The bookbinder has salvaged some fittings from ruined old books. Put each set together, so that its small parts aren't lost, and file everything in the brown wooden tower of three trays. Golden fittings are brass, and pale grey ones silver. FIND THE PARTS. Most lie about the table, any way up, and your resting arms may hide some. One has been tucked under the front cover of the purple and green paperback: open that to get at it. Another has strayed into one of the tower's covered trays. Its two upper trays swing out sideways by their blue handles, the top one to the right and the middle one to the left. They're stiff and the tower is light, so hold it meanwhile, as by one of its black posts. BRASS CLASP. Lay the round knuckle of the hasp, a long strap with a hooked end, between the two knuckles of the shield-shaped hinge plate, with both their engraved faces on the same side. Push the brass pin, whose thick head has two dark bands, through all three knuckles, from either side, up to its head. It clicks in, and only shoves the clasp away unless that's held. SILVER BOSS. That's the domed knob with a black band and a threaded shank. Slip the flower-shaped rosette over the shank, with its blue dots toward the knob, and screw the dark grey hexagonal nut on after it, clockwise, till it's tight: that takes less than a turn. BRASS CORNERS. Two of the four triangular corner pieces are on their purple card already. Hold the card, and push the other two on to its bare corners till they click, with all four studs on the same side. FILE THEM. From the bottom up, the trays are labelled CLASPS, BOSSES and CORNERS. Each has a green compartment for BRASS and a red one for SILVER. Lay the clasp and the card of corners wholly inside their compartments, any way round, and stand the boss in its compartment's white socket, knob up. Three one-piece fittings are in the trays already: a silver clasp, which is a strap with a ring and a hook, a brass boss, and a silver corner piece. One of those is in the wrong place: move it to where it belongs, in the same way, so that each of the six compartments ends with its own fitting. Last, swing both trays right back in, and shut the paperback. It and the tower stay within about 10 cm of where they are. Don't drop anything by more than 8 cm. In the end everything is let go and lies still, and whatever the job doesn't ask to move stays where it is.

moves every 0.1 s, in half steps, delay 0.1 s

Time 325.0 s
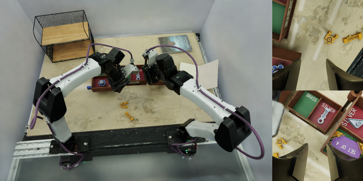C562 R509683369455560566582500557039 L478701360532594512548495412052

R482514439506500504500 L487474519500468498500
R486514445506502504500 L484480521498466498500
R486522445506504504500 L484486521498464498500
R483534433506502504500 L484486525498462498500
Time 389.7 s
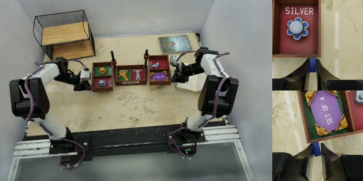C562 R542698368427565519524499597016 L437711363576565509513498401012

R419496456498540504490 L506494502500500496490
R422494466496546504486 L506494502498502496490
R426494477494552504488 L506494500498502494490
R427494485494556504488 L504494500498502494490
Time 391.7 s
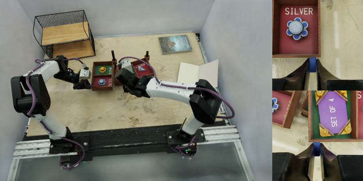C562 R480698369479567571596499529012 L436711365576564506509498400012

R418504546501540508490 L506492500500502494490
R416506548499538508490 L510490501503502492490
R414506546499534510490 L512488503503502492490
R430506529499522510490 L512488503503502492490
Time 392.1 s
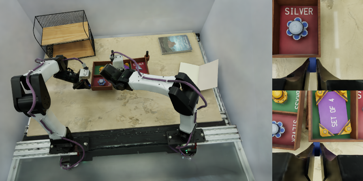C562 R471698379496567574600499507012 L436711365576564505508498400012

R434508523499518510490 L512486507505504490490
R436510519497514512490 L513486509507504490490
R432512523497516512490 L515484511507504490490
R439512514497510512490 L517484509507502490490
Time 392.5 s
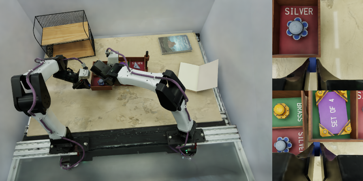C562 R467698384506567574600499494012 L436711366577564505508498400012

R455512507497504508490 L512488507504502494490
R472512502500500506490 L510492501504502496490
R480514505502500504490 L508494499502502496490
R486512505502500502490 L506496498500502498490
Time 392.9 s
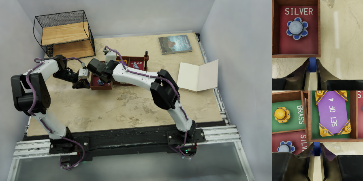C562 R466698385508568573600498491012 L435711366577564505508499400012

R491514507502500500490 L502498496500502500490
R497514510504502498490 L500500494500502502490
R503514510504504496490 L498502494498500504490
R503514510502504496490 L497502492
R501514510 L497502492
R501514510 L499502492
R501514510 L499502492
R501514510 L497502492
R501514510 L496502494
R501514510 L498502494
R501512510 L498502494
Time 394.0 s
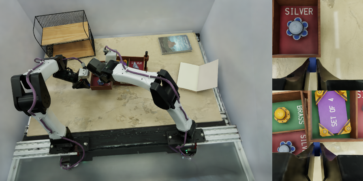C562 R466698385508568573599498490012 L435711366577564505508499400012

R501514510 L498502494
R501514508 L498502494
R501514508 L498502494
R501514510 L498502494
R501514510 L498502494
R501514510 L498502494
R500508504502500498490 L498502496
R500502500500500500490 L500502500500500500490
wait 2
R500502502500500500527
R500502502500500500527
R500502502500500500524
R504488504
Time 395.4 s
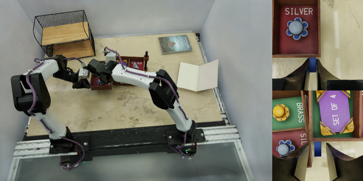C562 R465702384509570571600497491038 L435711366576564505508499400012

R506476506506502502500
R506474506508502503500
R506476506506502502500
R503452486506502502500
R502430470506502502500
R503402464506502502500
R497378464508502505500
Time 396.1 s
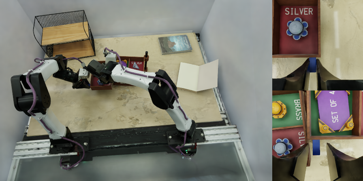C562 R466699382510570570599495491038 L435711366576564505508499400012

R500382474508502505500
R521390491
R540402505500504496500
R541420509
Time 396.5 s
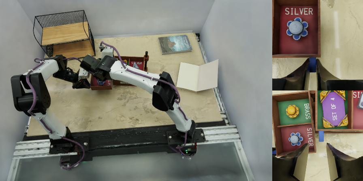C562 R464683379506569572600500491038 L435711366576564505508499400012

R556442524496502496500
R577478540491500491500
R589496549487498491500
R588494553484496495500
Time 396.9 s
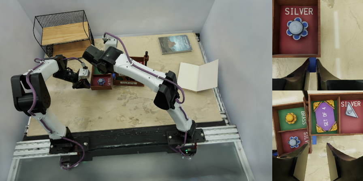C562 R473678385511570570599497488038 L435711366576564505508499400012

R574486552484494503500
R565486549484490505500
R542492531488490505500
R544496531486488503500
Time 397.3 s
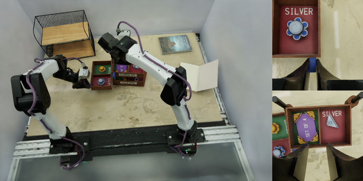C562 R486677394512575565599496486038 L435711366576564505508499400012

R546498533486488505500
R555498542484488505500
R544494535488492505500
R545496537488492505500
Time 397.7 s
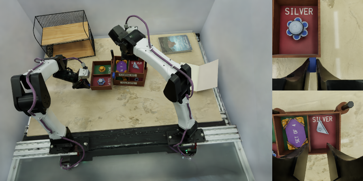C562 R496679400512580559599495486038 L435711366577564505508499400012

R542500535485490507500
R545506539483488507500
R540510535486490505500
R536520533486490501500
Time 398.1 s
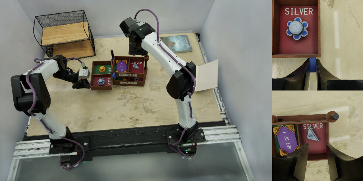C562 R504677406510583555599497486038 L435711366577564505508499400012

R520530524484488501500
R515534521484488501500
R511532519486490501500
R515526519488492501500
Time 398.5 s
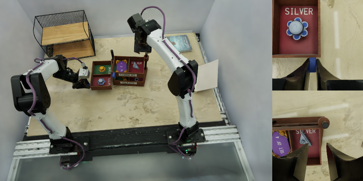C562 R508681409509586551599497489038 L435711366577564505508499400012

R511520519490492501500
R507516517492492501500
R505518514492492501500
R507520515492494501500
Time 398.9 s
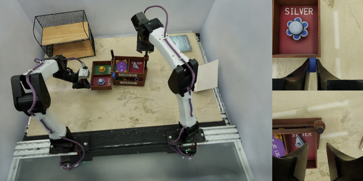C562 R511682411509587549599496489038 L435711366577564505508499400012

R507520515492494501500
R503518512492494501500
R499516510494494502500
R496512506494494502500
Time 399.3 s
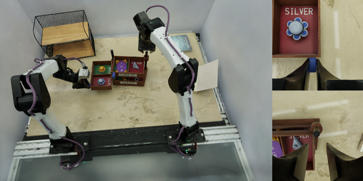C562 R513683412509587548599496490038 L435711366577564505508499400012

R494512506496494502500
R494512506496496502500
R494512506496496502500
R496510506496496502500
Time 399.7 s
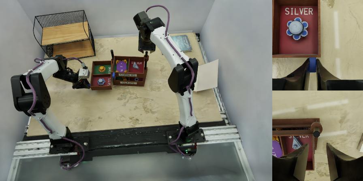C562 R512683412508588547599496491038 L435711366577564505508499400012

R498508504
hold
hold
hold
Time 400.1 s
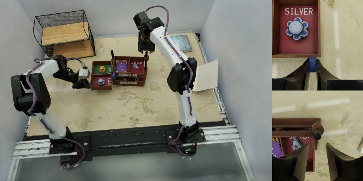C562 R512685413507589546600496492038 L435711366577564505508499400012

hold
R501506510
R503516520
R504526526
R504532526
R500528526
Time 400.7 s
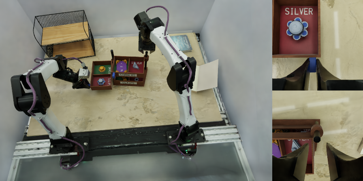C562 R513687415508589544600496492038 L435711366577564505508499400012

R497518520
R495520518
R495524516
R497530516
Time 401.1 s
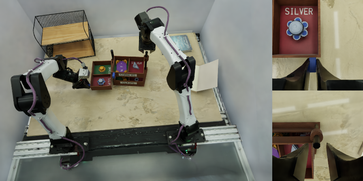C562 R513688417507588546600497492038 L435711366577564505508499400012

R499534516
R501536514
R499532512
R499526508
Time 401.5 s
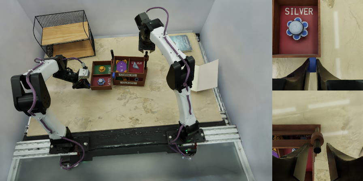C562 R513690418507588546600497492038 L435711366577564505508499400012

R500520506
R500518504
R500518504
R500518504
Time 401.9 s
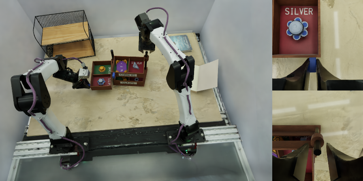C562 R513691419506588546600497492038 L435711366577564505508499400012

R500516502
R500512502
R500506502
hold
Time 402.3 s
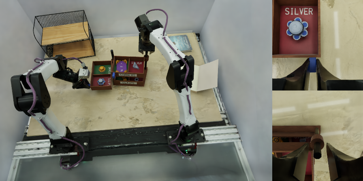C562 R513693419507589546600496492038 L435711366577564505508499400012

hold
hold
hold
R500500498500500500462
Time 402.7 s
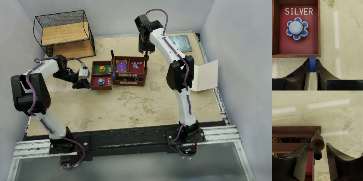C562 R513693419507589546600497492038 L435711366577564505508499400012

R500500498500500500462
R500500498500500500476
R496500498500502502487
R498500498500502502487
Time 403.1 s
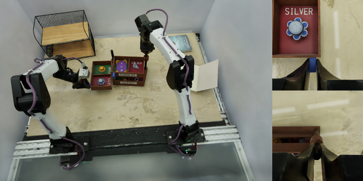C562 R513693419507588546600496492014 L435711366577564505508499400012

R498498498500502502487
R492504493496500504490 L525496490502488498490
R487510487494498504490 L552492480502474498490
R483512483492496505490 L574490473504464498490
R484514475490496503490 L588486476504458498490
R484516473488498503490 L595484485504458496490
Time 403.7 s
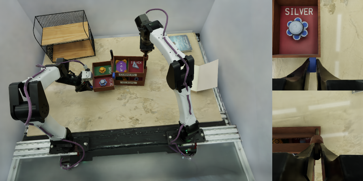C562 R512693420505588547600498493014 L442711362575564518523499403012

R486514469488498503490 L599480491506456494490
R488514469488498503490 L600480497506456494490
R490514469486498501490 L600478501508454495490
R490514467486498501490 L600478505509452493490
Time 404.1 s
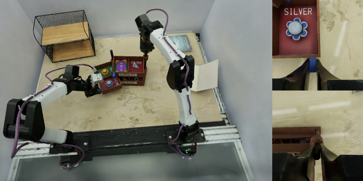C562 R512693420505588548600498493014 L455711359568565533544499410013

R492514467486498501490 L600478507507450492490
R494514468486498501490 L599478511507450490490
R494514468486500499490 L599478515507450490490
R496514468486500499490 L597480519507450490490
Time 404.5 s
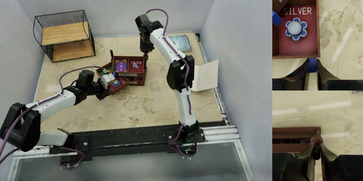C562 R512693420505588548600498493014 L469711359558566548564499423013

R498514466486500499490 L597480523505450490490
R498514468486500499490 L594482527505450490490
R500516468486500497490 L592482529503450492490
R500516468486500497490 L590484533503450492490
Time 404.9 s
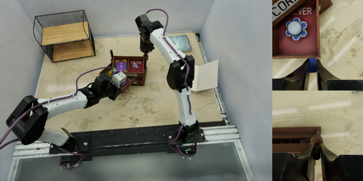C562 R512693420505588548600498493014 L482711362545565561580500440013

R502516466486500497490 L588486536503450492490
R502516466484500497490 L583488540502450494490
R504516466484500497490 L581490542502452494490
R504516466484500497490 L577490546502452494490
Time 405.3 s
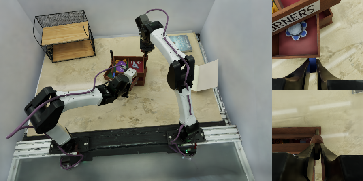C562 R512693420505588548600498493014 L493711368529565570592500461013

R506516466484500495490 L573492547502452496490
R506516466484500495490 L570494551502452496490
R506516466484500495490 L562496551502454496490
R506516466484500495490 L545496537502466496490
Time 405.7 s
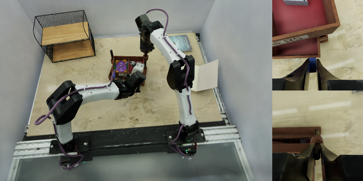C562 R512693420505588548600498493014 L503711377512565575599500484013

R508516467484500495490 L536498533502470498490
R508516467484502495490 L530498528502474498490
R508514469486502495490 L532498530502476498490
R508514469486502495490 L528498528502480498490
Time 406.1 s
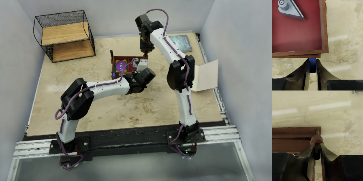C562 R512693420505588548600498493014 L507711382501565576600500498012

R508514469486502495490 L524498522502484498490
R510510475488502495490 L517500509502490498490
R510506479492502495490 L518502505502496496490
R509502485494502498490 L518504503
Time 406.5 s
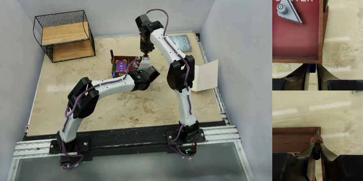C562 R513693420505588548600498492014 L508711383496566575600502503013

R509498489496504498490 L518506501502500496490
R509496493498504498490 L518508499
R509496491 L518508499
R509496491 L518506499
R509496491 L518506499
R509498491 L518506499
R509498491 L518508499
R509498491 L518506499
R509498491 L518508499
R507498490 L518506499
R509498491 L518506499
R507498490 L518506499
R507498492 L518506499
R509498493 L518506499
R507498492 L518506499
R504498496498502500490 L508504501500500498490
R500500500500500500490 L500502500500500500490
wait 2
R500500500500500500525 L500502500500500500527
R500500500500500500525 L500502500500500500527
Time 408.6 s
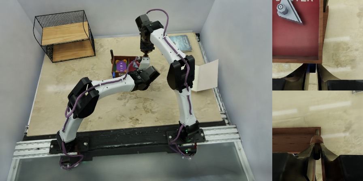C562 R513693420505588548600499491015 L508711383496566575600502503014

R500500502500498500522 L502502500500500500524
R488484527514494505500 L505482508506498496500
R486484525512494505500 L511460515511498491500
R486484525512494505500 L511458517511498489500
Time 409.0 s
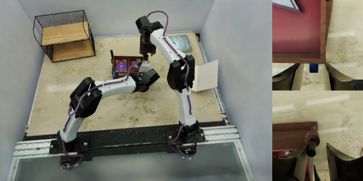C562 R515695417509590542599495489038 L507718381494570571600507501038

R486484525512494505500 L511458517511498489500
R487458511512494505500 L510438497511498491500
R488432497512496505500 L506418476509498493500
R488432475512504507508 L493400461509498493500
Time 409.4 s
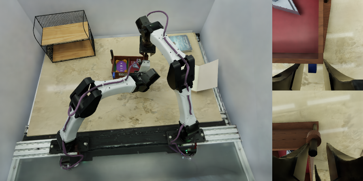C562 R514694417506590543600497492038 L508715381496569572600505502038

R489442453512512507508 L477392452506496494500
R492458447508516507506 L469408462504496498500
R508472444511522509507 L446428464502494504500
R525482456517526511506 L431448461499494508500
